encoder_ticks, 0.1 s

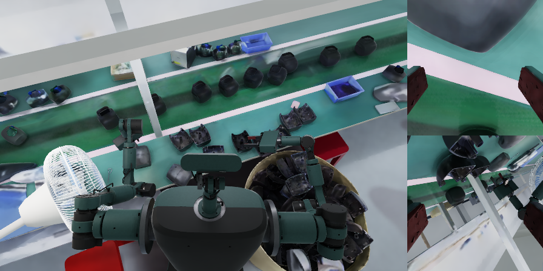R joints 148 -79 76 83 77 -80 -26, 448 -206 189, 16 91 -39, -80 35 49, 70. L joints -136 -106 91 -94 23 110 141, 480 423 73, 13 11 -99, -67 74 0, 66. Camera -103 18 1305, 46 0 -89, 2 -100 0
3728,1146,2915,2995,2928,1136,1757,70,504,840,3082,974,2308,3296,3650,66

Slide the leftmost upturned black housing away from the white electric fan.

3728,1146,2915,2995,2928,1136,1757,70,504,840,3082,974,2308,3296,3650,64
